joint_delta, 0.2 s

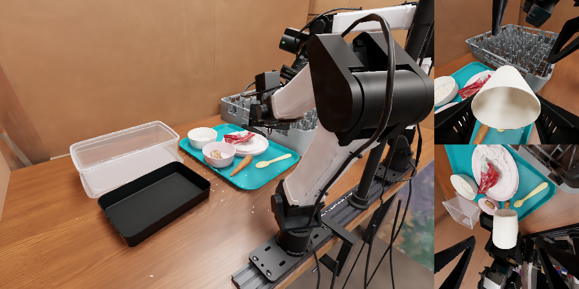R joints 22 98 92 -69 -30 82, 314 -37 227, 5 55 -83, -82 -46 -35, 93. L joints -27 67 30 10 20 10, 293 37 179, 58 -69 -43, -76 -64 1, 73. Camera -173 564 475, 72 -49 -50, -57 -82 -1

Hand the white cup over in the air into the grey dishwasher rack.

R522510467559507522500 L500500500500500500459
